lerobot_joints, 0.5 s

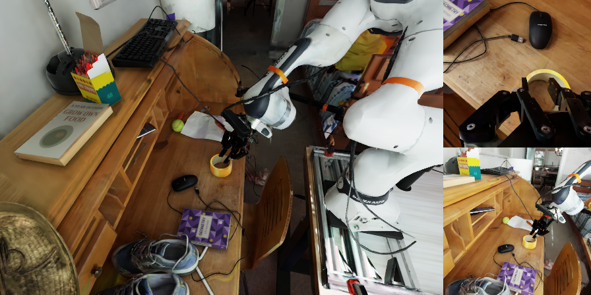R joints -98 46 62 -154 18 183 72, 437 -120 273, 47 40 -79, 68 -74 3, 35. Camera 327 443 925, 15 -68 -72, -98 -21 0
{"j1.pos": -97.6, "j2.pos": 46.3, "j3.pos": 61.9, "j4.pos": -153.9, "j5.pos": 18.5, "j6.pos": 183.1, "j7.pos": 71.7, "grip.pos": 40}

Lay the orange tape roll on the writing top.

{"j1.pos": -115.0, "j2.pos": 33.0, "j3.pos": 79.3, "j4.pos": -159.4, "j5.pos": 20.3, "j6.pos": 171.7, "j7.pos": 77.8, "grip.pos": 40}
